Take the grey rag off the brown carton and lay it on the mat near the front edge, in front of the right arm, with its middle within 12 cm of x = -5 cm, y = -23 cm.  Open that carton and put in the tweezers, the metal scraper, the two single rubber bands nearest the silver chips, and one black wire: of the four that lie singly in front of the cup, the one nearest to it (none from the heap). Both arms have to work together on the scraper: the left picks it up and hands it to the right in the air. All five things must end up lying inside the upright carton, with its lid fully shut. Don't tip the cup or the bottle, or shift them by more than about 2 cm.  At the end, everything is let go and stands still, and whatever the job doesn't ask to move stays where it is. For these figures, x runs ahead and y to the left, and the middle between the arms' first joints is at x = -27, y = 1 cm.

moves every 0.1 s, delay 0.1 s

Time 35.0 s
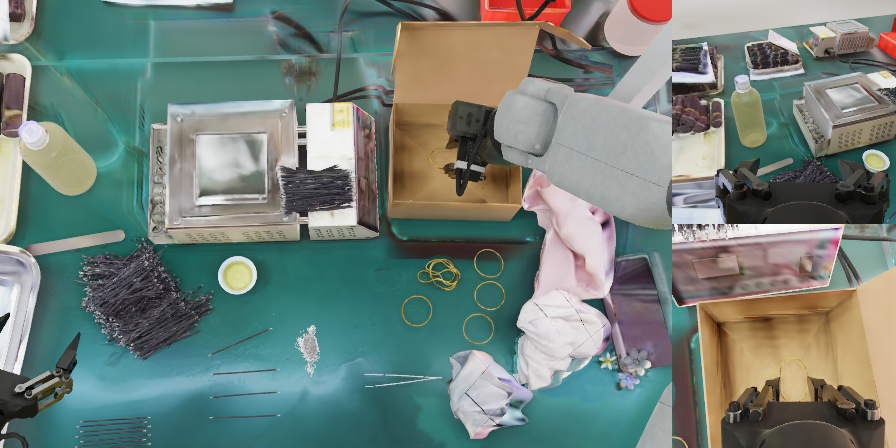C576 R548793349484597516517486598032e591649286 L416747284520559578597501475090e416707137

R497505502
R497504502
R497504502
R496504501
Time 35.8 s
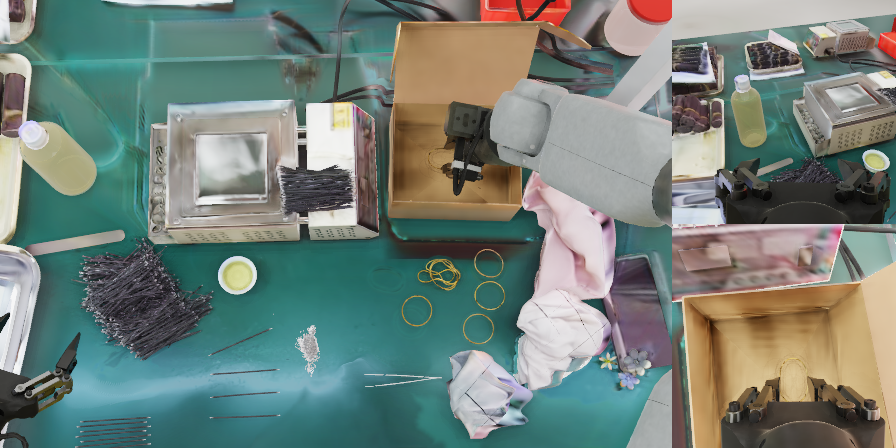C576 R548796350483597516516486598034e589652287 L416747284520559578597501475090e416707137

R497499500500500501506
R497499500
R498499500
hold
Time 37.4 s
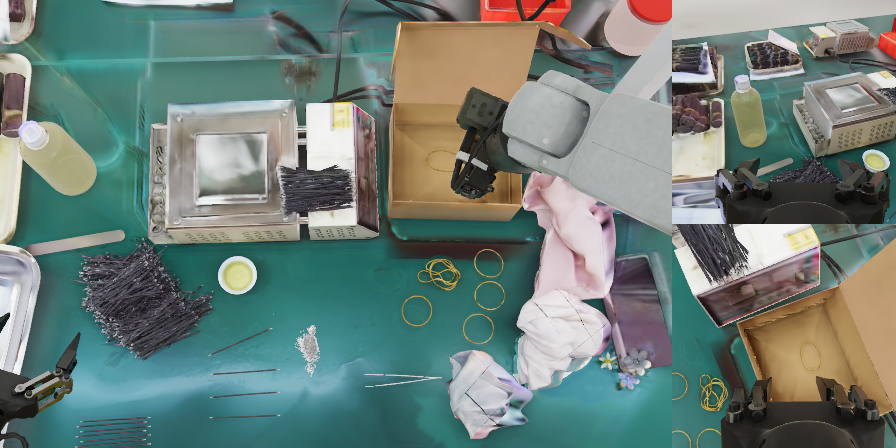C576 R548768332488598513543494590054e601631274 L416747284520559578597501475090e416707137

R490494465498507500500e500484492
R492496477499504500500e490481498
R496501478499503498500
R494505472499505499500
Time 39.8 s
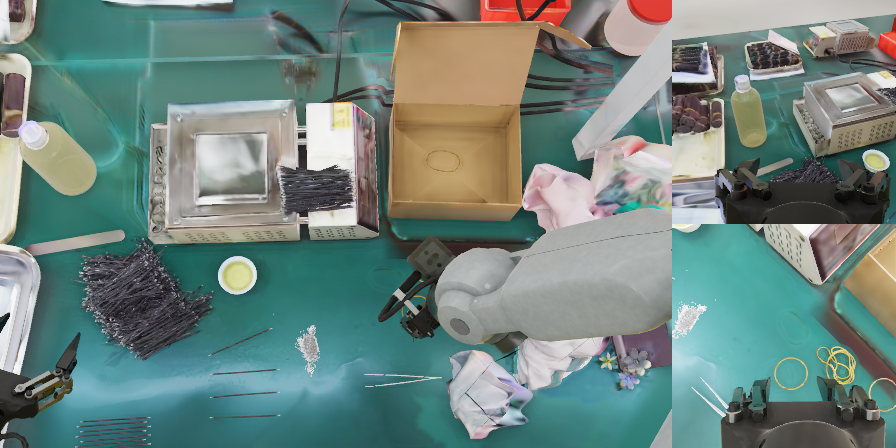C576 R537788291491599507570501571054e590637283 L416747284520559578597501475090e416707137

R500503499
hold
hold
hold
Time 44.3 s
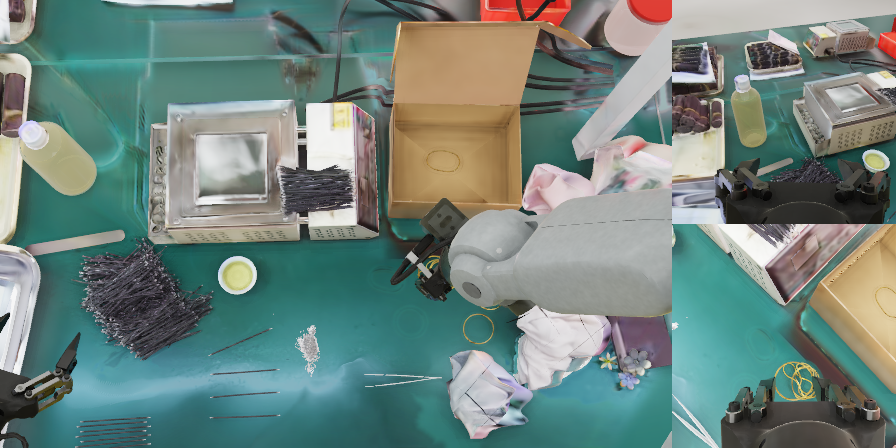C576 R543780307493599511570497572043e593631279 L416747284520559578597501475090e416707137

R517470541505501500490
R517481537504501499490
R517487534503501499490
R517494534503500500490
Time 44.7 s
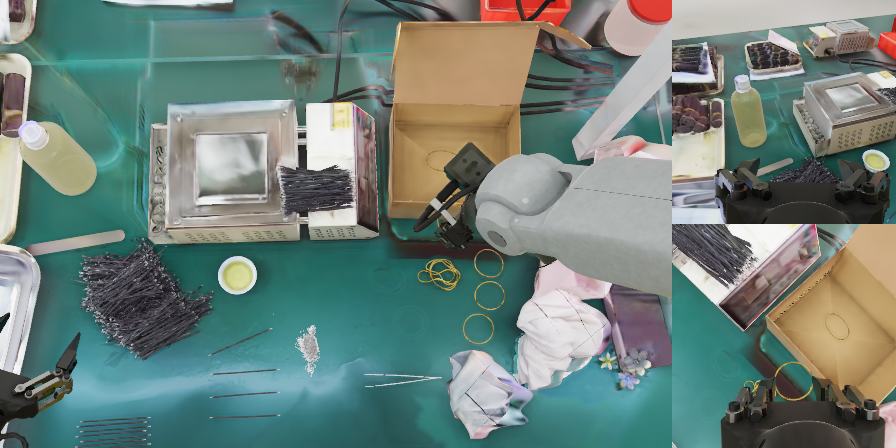C576 R548771322492598517570493571043e595625275 L416747284520559578597501475090e416707137

R517501535503500500490e491499506
R518506534503501499490e488502509
R514515529
R509524525
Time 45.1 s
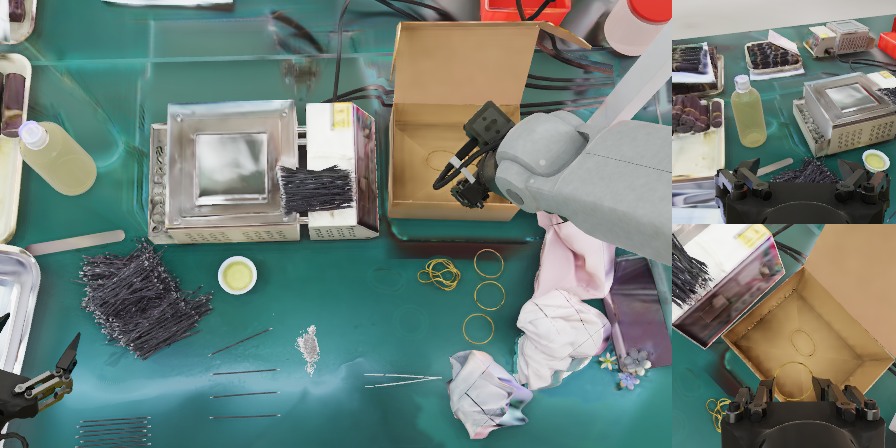C576 R553772336492597521570490570043e592627278 L416747284520559578597501475090e416707137

R507529521
R504530518
R502529514
R500526509
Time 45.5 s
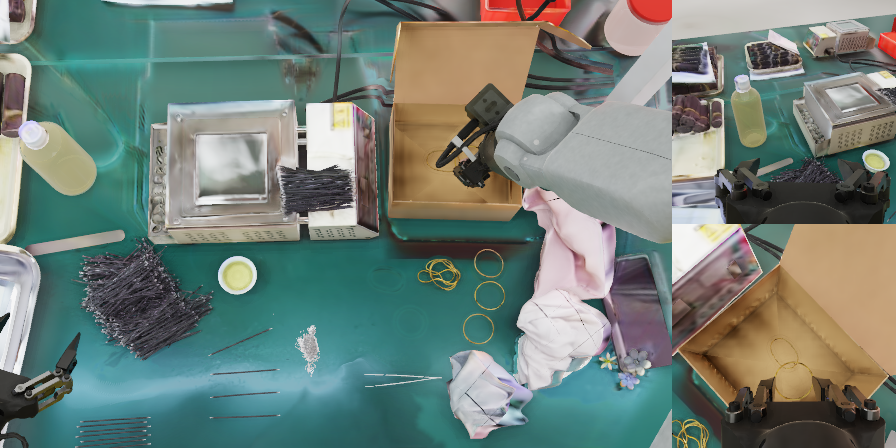C576 R554784344493597521571490570043e589635284 L416747284520559578597501475090e416707137

R500520507
R500514505
R500511504
R500510504
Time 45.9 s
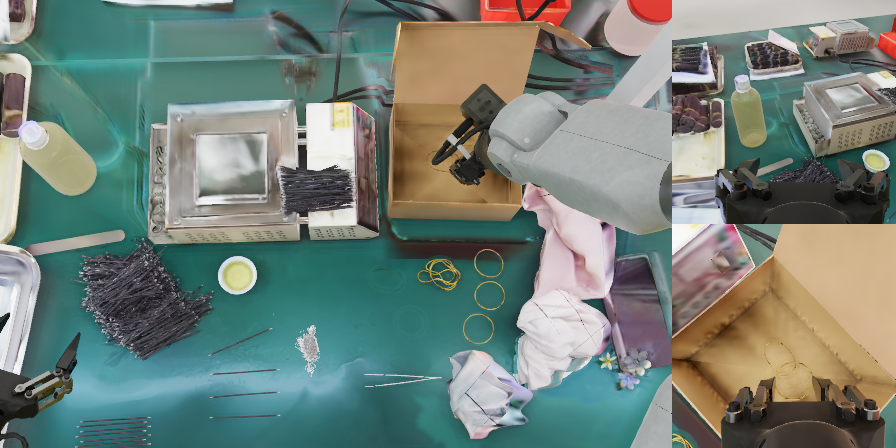C576 R554791346493598521571490570043e586642287 L416747284520559578597501475090e416707137

R499509503
R499507503
R500506503
R500505502
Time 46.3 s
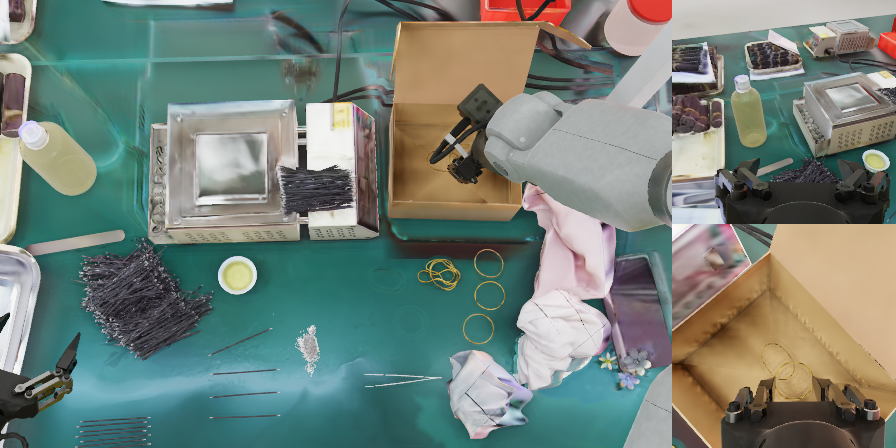C576 R554793348493598521571490570043e585644288 L416747284520559578597501475090e416707137

R500505502
R499505502
R500505502
R500503501500500500514
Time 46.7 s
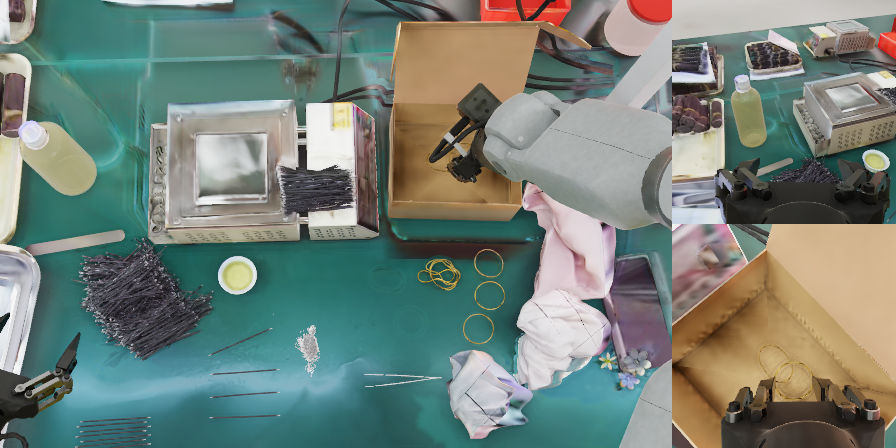C576 R554795348493598521571490570044e584646289 L416747284520559578597501475090e416707137

R500501500500500500509
R500500500500500500506
hold
hold
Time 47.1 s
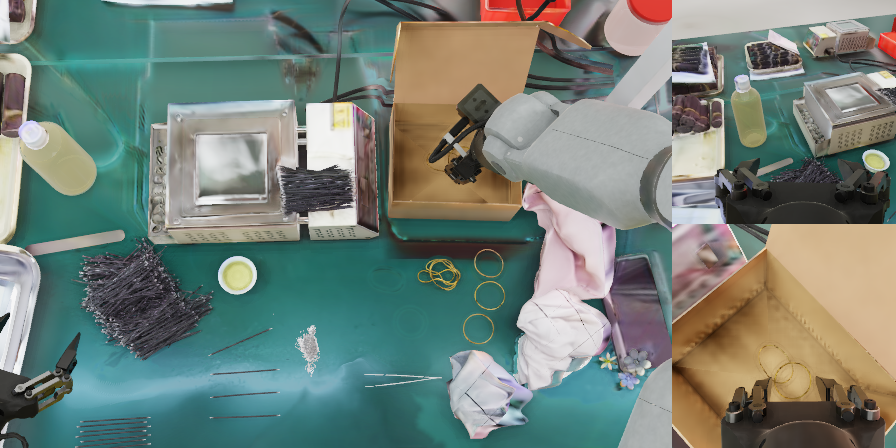C576 R554795348493598521571490570052e584645288 L416747284520559578597501475090e416707137

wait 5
R501483497500496500500
R502467493499493499500
R505452490498491499500
R504447486498488499500
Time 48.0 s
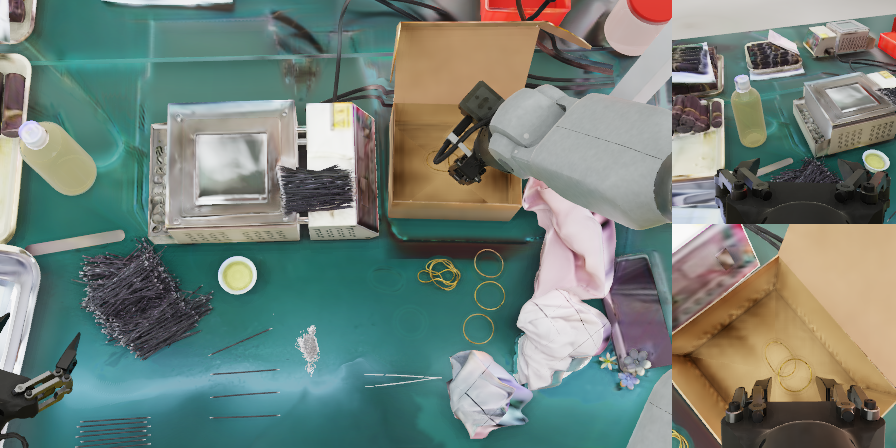C576 R554785345492598518563492577052e586637285 L416747284520559578597501475090e416707137

R500455474498487498478
R495464463498486498478
R491483459498488499485
R491496464498491499500
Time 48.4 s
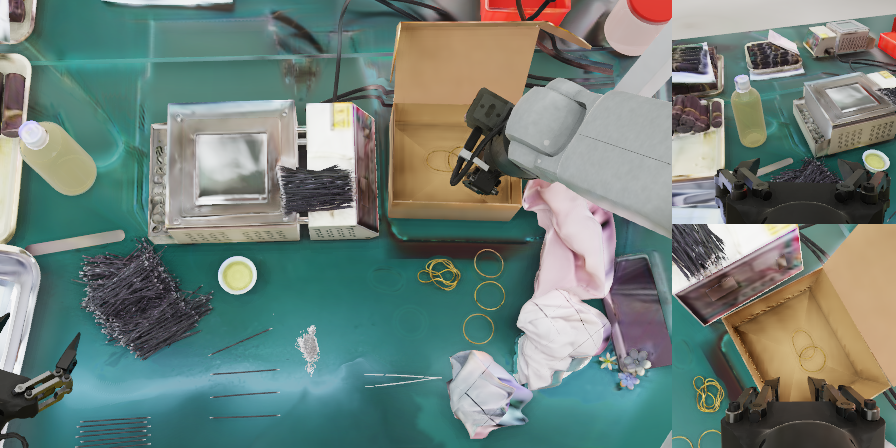C576 R552771332491599513546492588031e588623278 L416747284520559578597501475090e416707137

R491504463498491499500
R490507465498492499500
R490509464498493499500
R490510465498492499500e503503500
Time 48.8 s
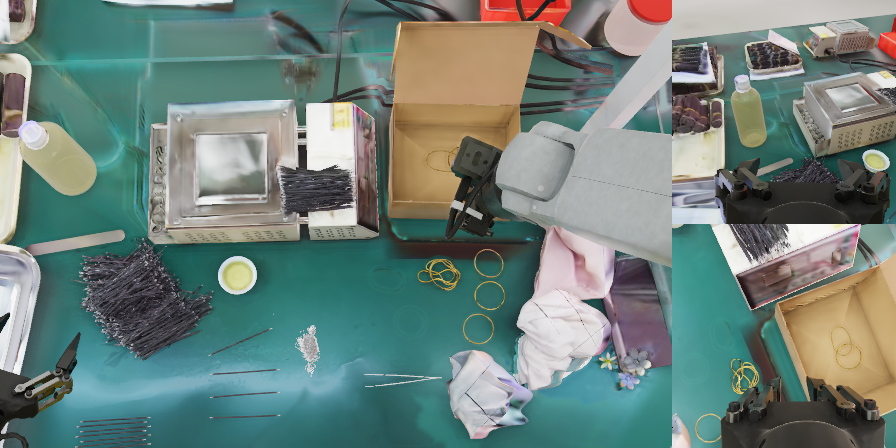C576 R549773320491599511537493593031e588621277 L416747284520559578597501475090e416707137

R490510464498492499500e503504501
R488511464498493499500
R487511463498493499500
R487511463498492499500
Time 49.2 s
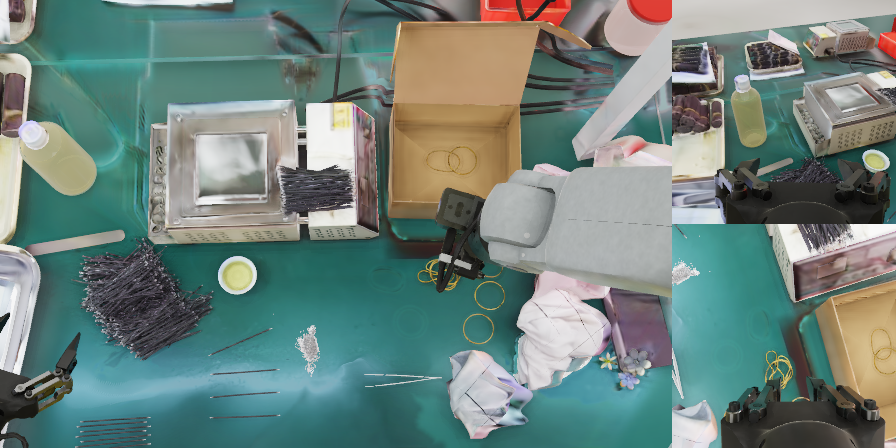C576 R545777307492599508527494596031e588622278 L416747284520559578597501475090e416707137

R487511463497492499500
R488510463497493499500
R488510464498492499500e498510506
R488511463498492499500e498512507
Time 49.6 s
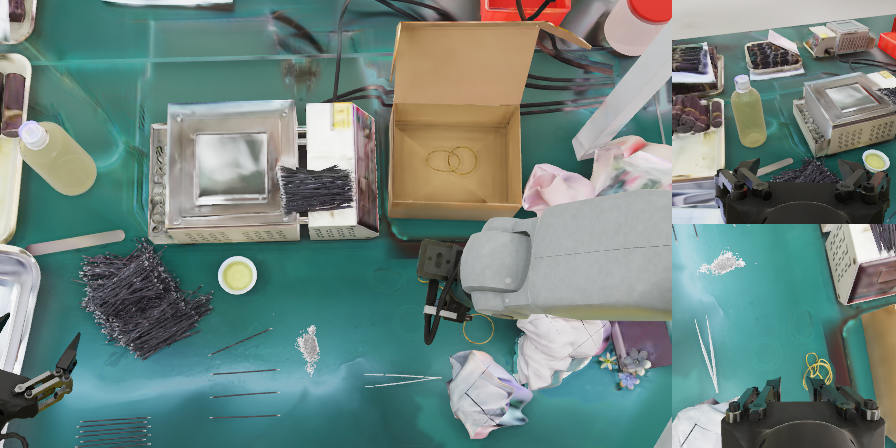C576 R541781293494600505516496599031e585625281 L416747284520559578597501475090e416707137

R487511462497493500500
R489510464497493500500
R490509469498493499500
R492507474499494499500
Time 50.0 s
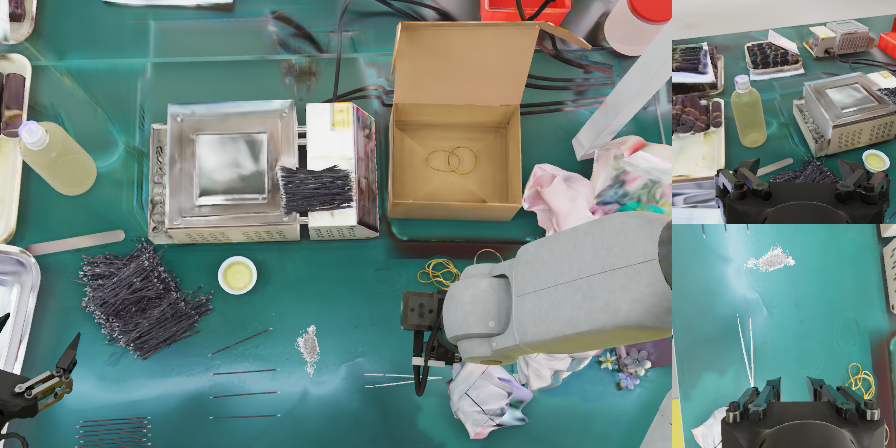C576 R537785281494600502507498600031e583629284 L416747284520559578597501475090e416707137

R493506479499495500500
R495505483498497500500
R496504487499498500500
R497503489499498499500e490502505
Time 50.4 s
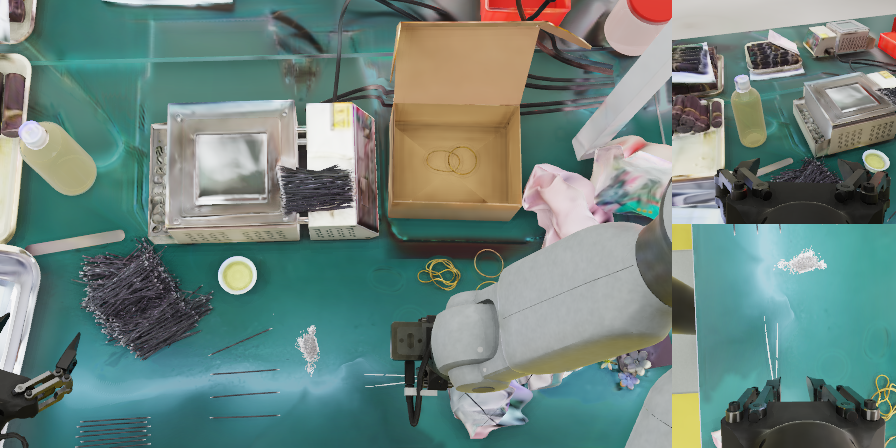C576 R535787275494600501502499600031e580632286 L416747284520559578597501475090e416707137

R498502489e490501504
R498502493500498500500
R498502493
R499502493499498500500
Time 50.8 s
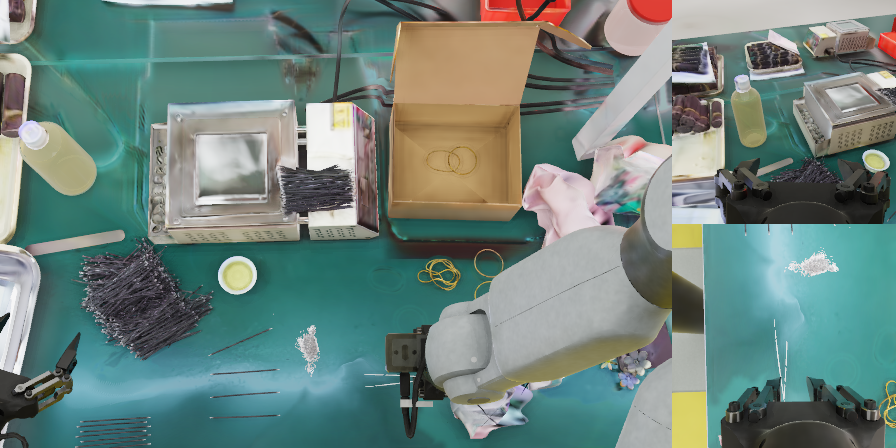C576 R534788272494600501500499600031e577633287 L416747284520559578597501475090e416707137

R499501493
R499501494
R499501494
R500501496
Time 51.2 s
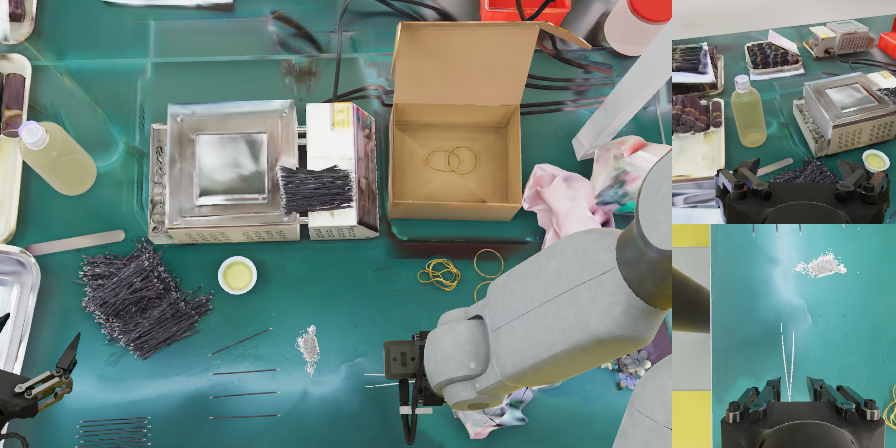C576 R534788270494600500499500600031e577634288 L416747284520559578597501475090e416707137

R500500498
hold
hold
R500513498500499499500
R499526497
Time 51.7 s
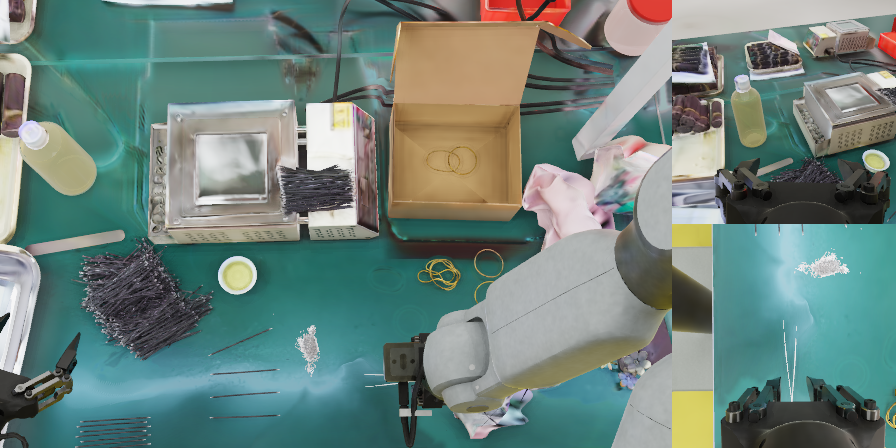C576 R534790270495600500498500600031e576636289 L416747284520559578597501475090e416707137

R500524496
R500516497
R500511500
R501511500e504513502
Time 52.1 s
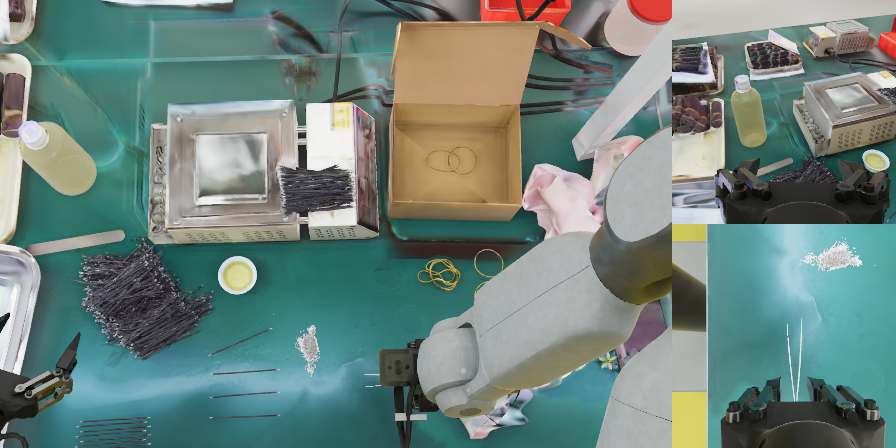C576 R533797269495600500498500600031e574643291 L416747284520559578597501475090e416707137

R501507500500500500469e505509500
R500502500500500500469
R500499502500500500481
R500498501
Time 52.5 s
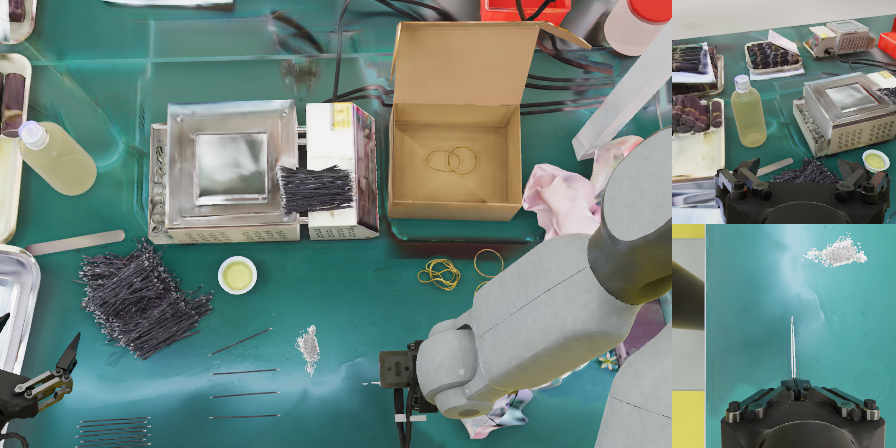C576 R534799269495600499497500600003e575645292 L416747284520559578597501475090e416707137

R500498501
R500499501
R501492503
R502484505
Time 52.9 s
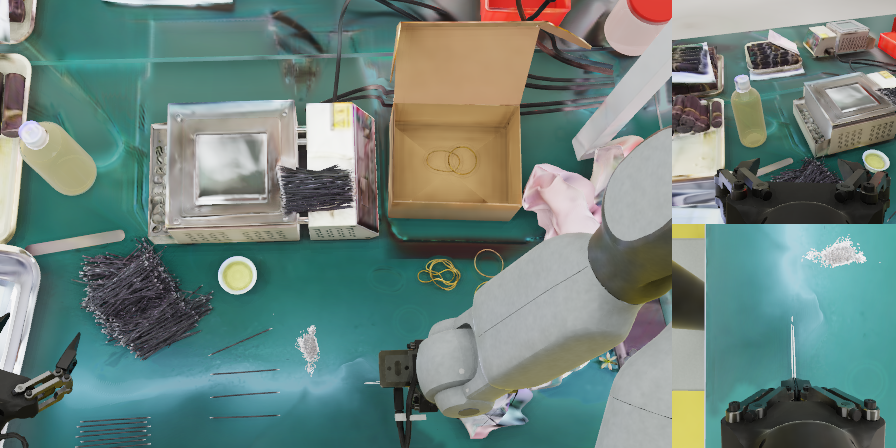C576 R534798269495600499497501600003e575642291 L416747284520559578597501475090e416707137

R505473508
R507466510
R505478509
R502492506
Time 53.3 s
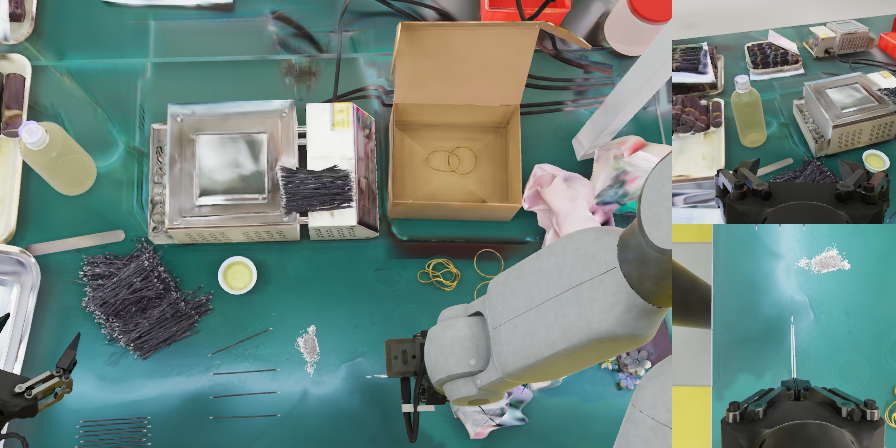C576 R535787272495600500497500600003e578633287 L416747284520559578597501475090e416707137

R502499500
R502500499
R502500499
hold
hold
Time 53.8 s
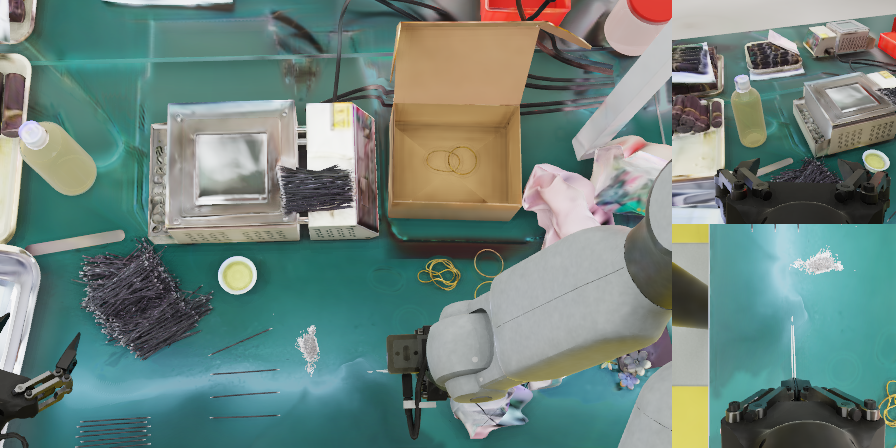C576 R535787272495600500497500600003e579631286 L416747284520559578597501475090e416707137

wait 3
R504494514501501500497
R508489527502501501497
R506490527503501501497
R508490526503501500497
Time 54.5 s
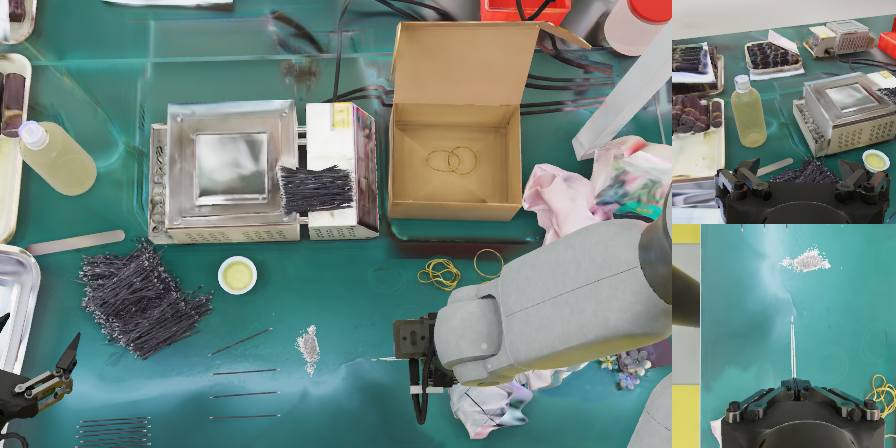C576 R537784278495600501498499600003e580627284 L416747284520559578597501475090e416707137

R508488530502501501497
R509486537503502501497
R510485537504502500497
R510485536504501501497
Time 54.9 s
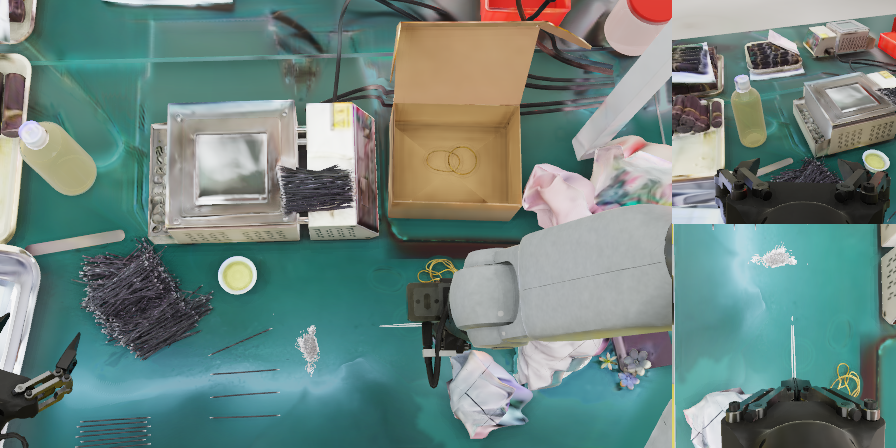C576 R540779290494600503499497600003e583622280 L416747284520559578597501475090e416707137

R510485536504501501497
R511486537503501500497
R510487537503501501497e512497491
R510488537504501501497e514500492
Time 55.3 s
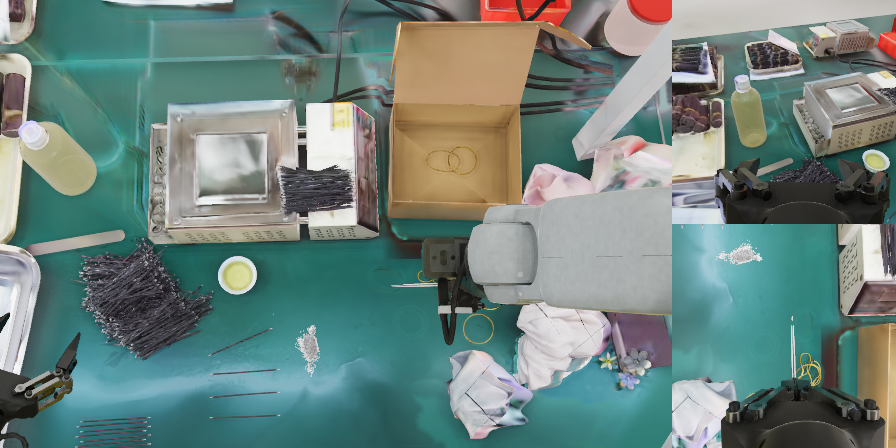C576 R544774303493600507499493600003e585618277 L416747284520559578597501475090e416707137

R508491536503502501497
R508492538503502501497
R509493538504501501497
R510495537503501501497
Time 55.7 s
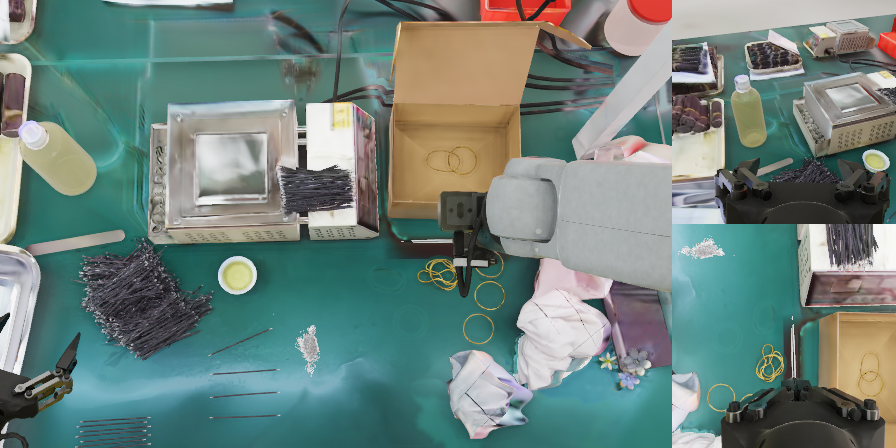C576 R547771317492599511501489599003e588619275 L416747284520559578597501475090e416707137

R511497537503501501497e508510502
R511499537503501501497e509512503
R508504535503502501497
R507508536503501501497
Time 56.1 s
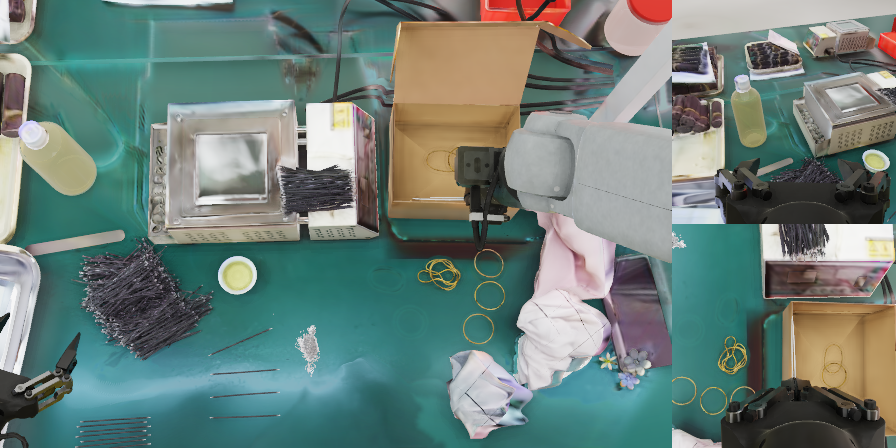C576 R552770331491598515503486599003e589622277 L416747284520559578597501475090e416707137

R506510533502500501497
R505517531
R503524528e498528515
R501526524501500500497e498530515
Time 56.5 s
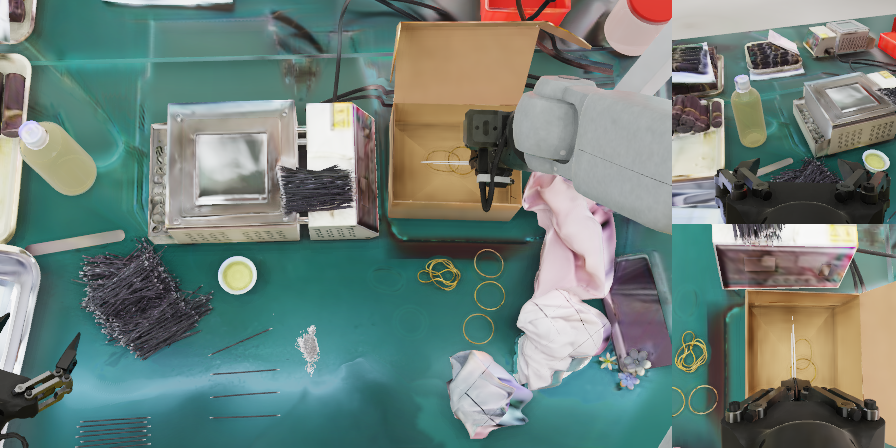C576 R554776344490598517503484599003e588630281 L416747284520559578597501475090e416707137

R499528519
R498527515
R497524511
R496519509
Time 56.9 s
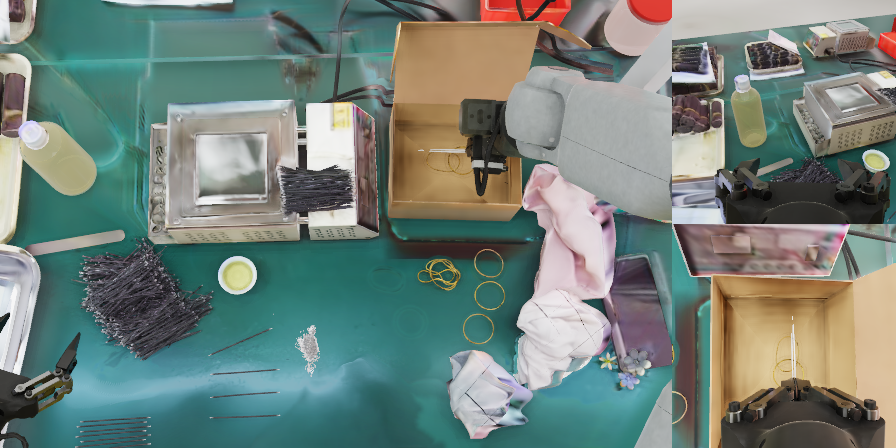C576 R554787351490598517504483598003e586640286 L416747284520559578597501475090e416707137

R496514506
R496511505
R496510505
R496509505
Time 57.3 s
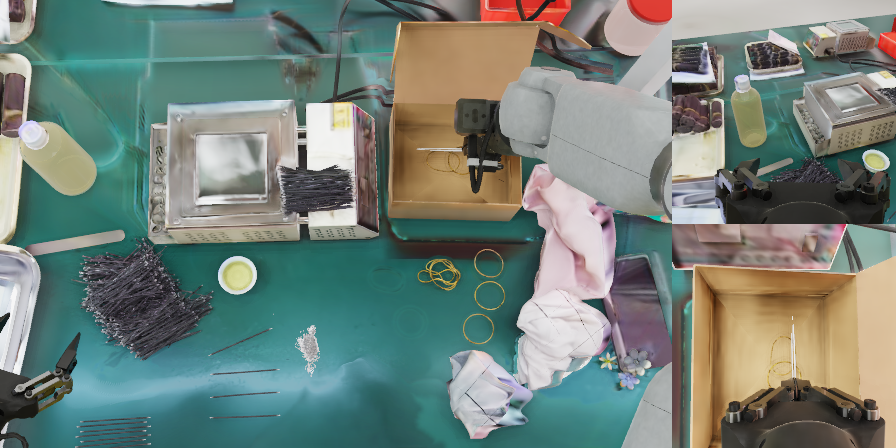C576 R554791352490598517504483598003e584644288 L416747284520559578597501475090e416707137

R496507504
R496506503
R496505502
R497505502
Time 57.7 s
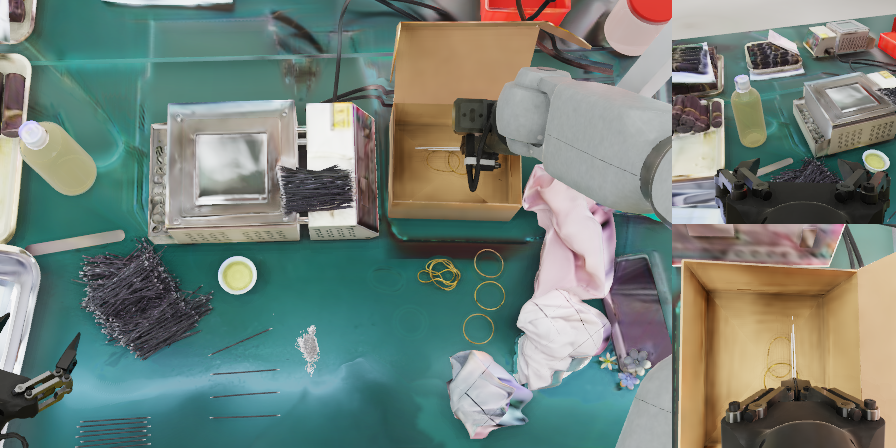C576 R554793353491598517504483598003e583647289 L416747284520559578597501475090e416707137

R497505503e502508501
R496505503
R497503502500501501517
R499501501500500501517
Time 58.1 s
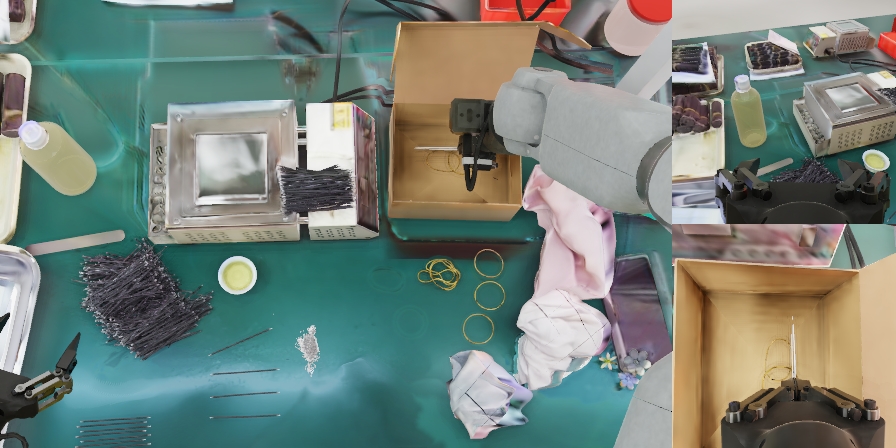C576 R553795354490598517504483598005e583648289 L416747284520559578597501475090e416707137

R499500501500500500513
hold
R498500501
R498500500
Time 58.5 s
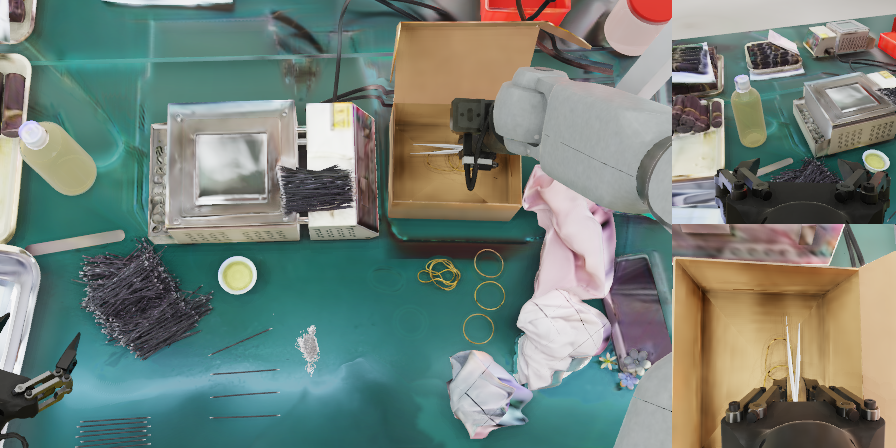C576 R553795354490598517504483598018e584647289 L416747284520559578597501475090e416707137

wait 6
R499483496499499501500
R499466491498497502500
R499451490499495502500
R498447486499495502500
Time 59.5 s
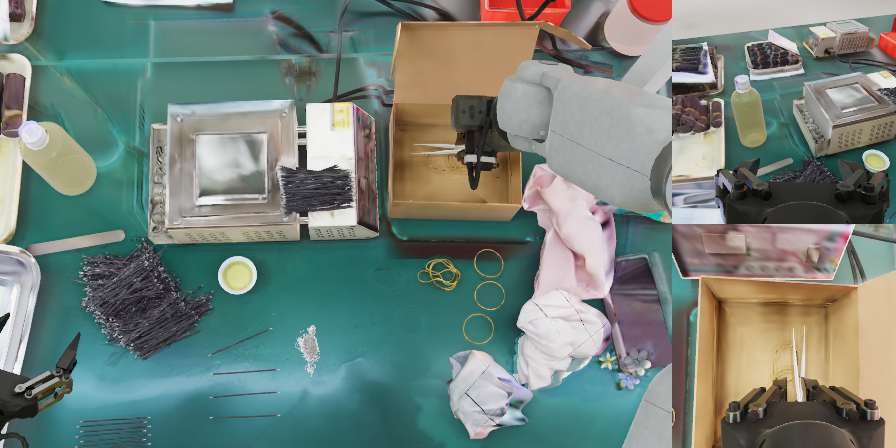C576 R551782349487598514499486599018e587639285 L416747284520559578597501475090e416707137

R487451479498494502493e518466478
R479457475498494502493e515472479
R471471475498495504495
R473483478498496503500
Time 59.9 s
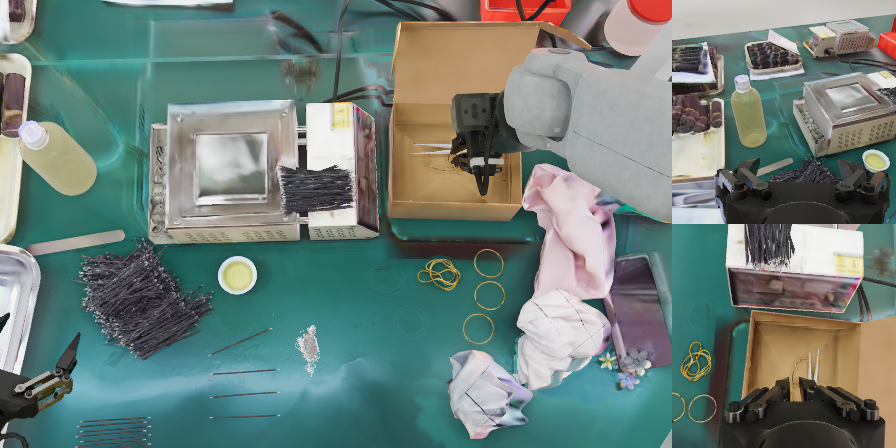C576 R544768341483598510492489599012e591629280 L416747284520559578597501475090e416707137

R474491477498496501500
R483494486499497501500
R481497487499497501500
R477499483499497501500
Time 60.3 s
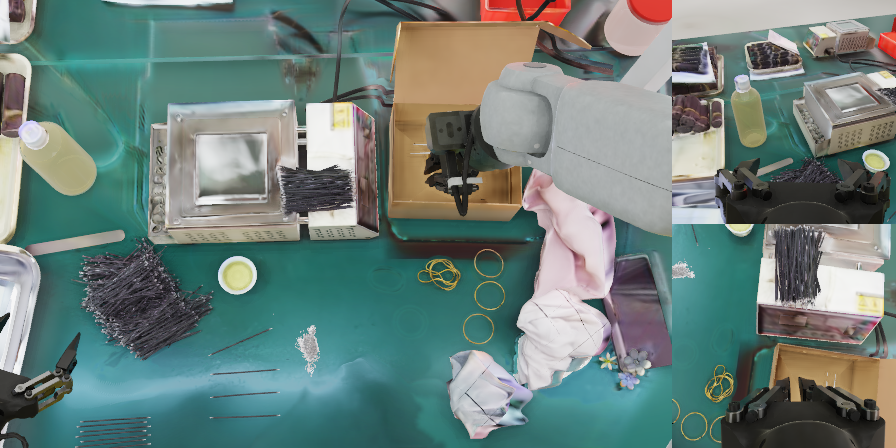C576 R536767333482598507489491599012e590626279 L416747284520559578597501475090e416707137

R469499477499496502500e499501501
R481498486e501502500
R481499485499498501500
R477500482499498501500
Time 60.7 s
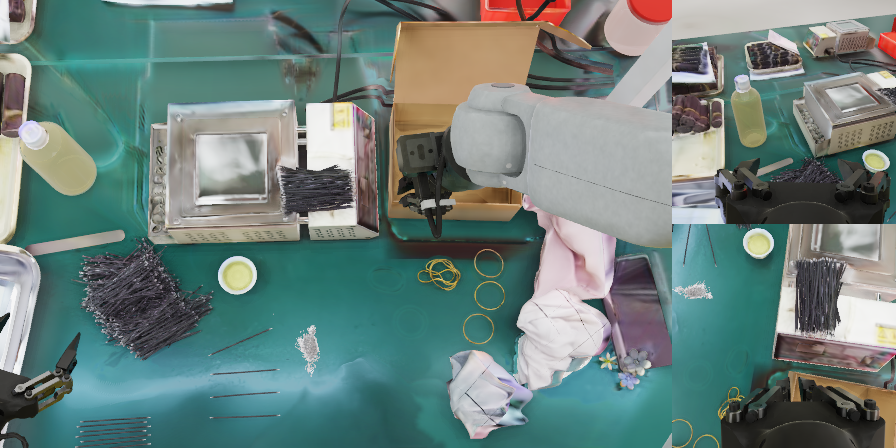C576 R527766327480598505485492599012e589626280 L416747284520559578597501475090e416707137

R469500476498496502500
R482500485498497501500
R482501486499497501500
R476502482499497501500
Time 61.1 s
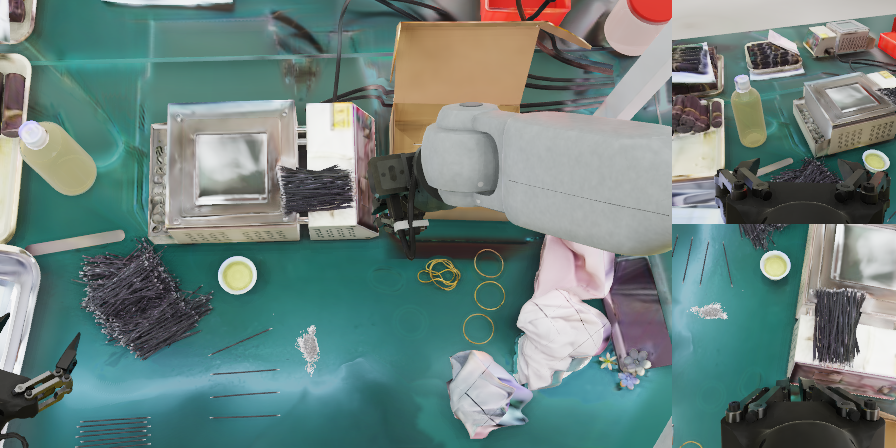C576 R517766318478597502481494598012e586627281 L416747284520559578597501475090e416707137

R470502475498496501500e494508507
R481501484499497501500e498507504
R481504485499497501500
R477507482498497501500
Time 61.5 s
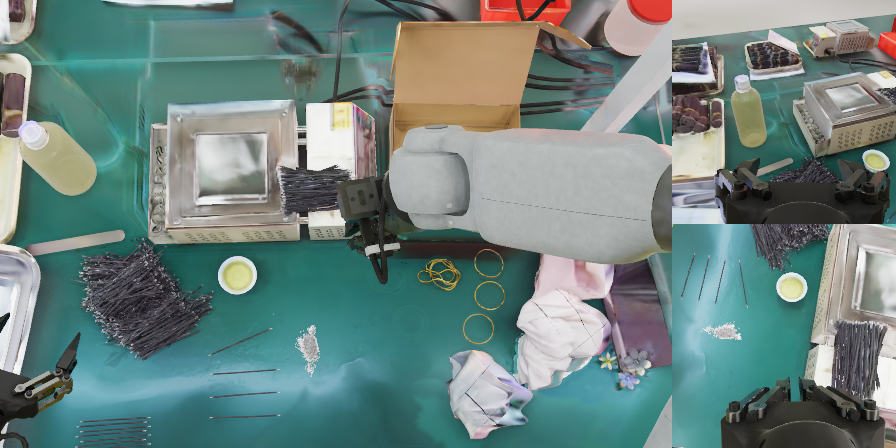C576 R509767312477597500478495597012e583629283 L416747284520559578597501475090e416707137

R470508476497496502500
R482505485499497501500
R483508485499497501500
R478512483499497501500
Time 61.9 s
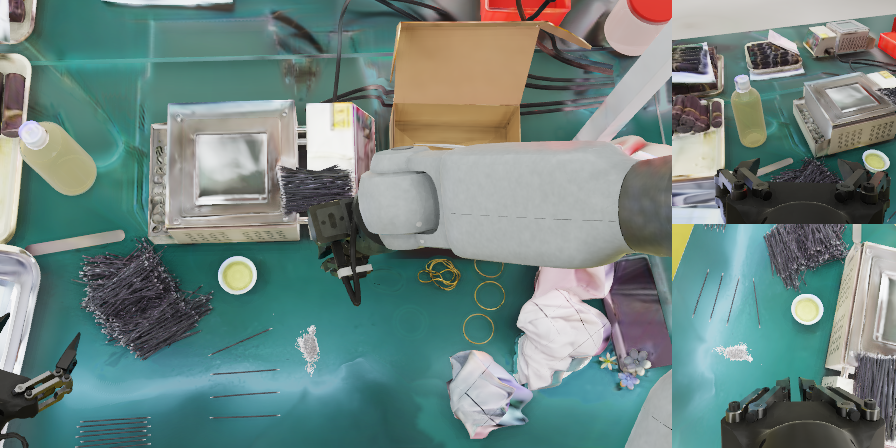C576 R500770305475597497474496596012e579632286 L416747284520559578597501475090e416707137

R473514477498496501500
R483509484498497501500
R484511486498497501500
R479516484499497501500
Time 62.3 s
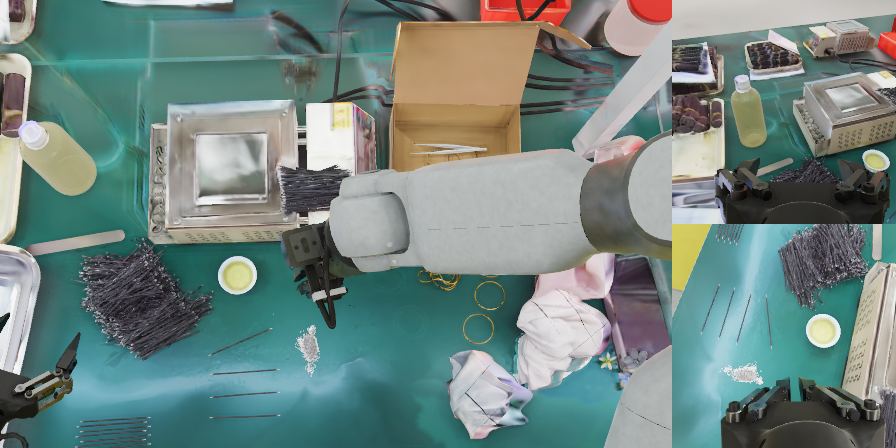C576 R492775299474596494470498595012e573637290 L416747284520559578597501475090e416707137

R474520479498496501500e486526512
R484513486498497501500e494520507
R485513489
R484516489499498501500
